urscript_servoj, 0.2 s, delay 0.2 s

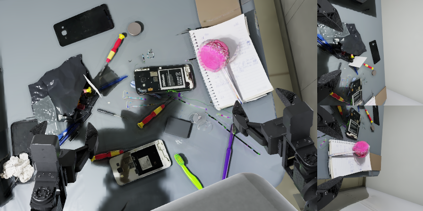R joints 35 -16 -1 -140 -16 42 -2, 372 -215 126, 81 15 -57, 16 -99 -2, 92. L joints 34 11 3 -140 9 47 -3, 372 221 116, 79 -13 -59, -17 -98 -1, 92. Camera 155 42 1146, 21 -3 -98, -14 -99 0
servoj([0.6170, -0.2729, -0.0170, -2.4375, -0.2749, 0.7303, -0.0298]) # right
rq_move(0) # right
servoj([0.5988, 0.1909, 0.0487, -2.4427, 0.1526, 0.8289, -0.0468]) # left
rq_move(0) # left

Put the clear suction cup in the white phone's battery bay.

servoj([0.5018, -0.4097, -0.0202, -2.4753, -0.3359, 0.9776, 0.0889]) # right
rq_move(54) # right
servoj([0.2996, 0.3471, 0.0761, -2.3664, 0.2315, 1.1665, -0.2029]) # left
rq_move(96) # left
